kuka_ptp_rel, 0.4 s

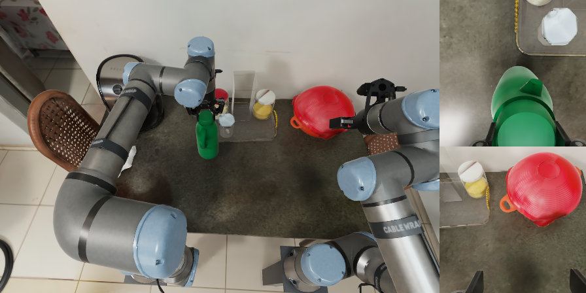R joints -72 -53 -112 -77 82 15, 375 -360 427, 50 1 -87, 1 -100 0, 88. L joints -98 -91 -91 -88 90 -14, 477 98 312, 0 0 -100, 11 -99 0, 59. Camera -88 18 1035, 52 3 -85, 5 -100 0

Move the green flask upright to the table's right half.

L: PTP_REL {A1 -10.87, A2 -7.01, A3 6.70, A4 0.27, A5 -0.01, A6 -20.24}
L: GRIP(19.0)
